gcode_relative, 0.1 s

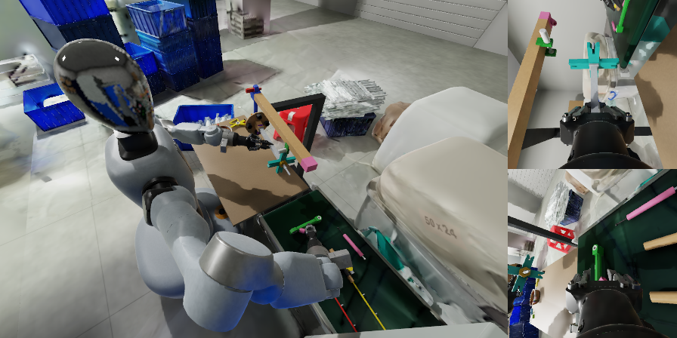R 445 -393 516, 49 59 -64, -8 -70 -71, 40. L 511 19 618, 78 -62 -9, -10 2 -100, 18. Camera 75 -585 1304, 32 57 -76, 87 -49 0

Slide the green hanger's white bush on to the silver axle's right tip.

T1 G91 G1 X3.3 Y5.4 Z-4.6 A-0.2 B0.0 C0.1 S39.5
T2 G91 G1 X0.0 Y0.0 Z0.0 A0.0 B0.0 C0.0 S0.0
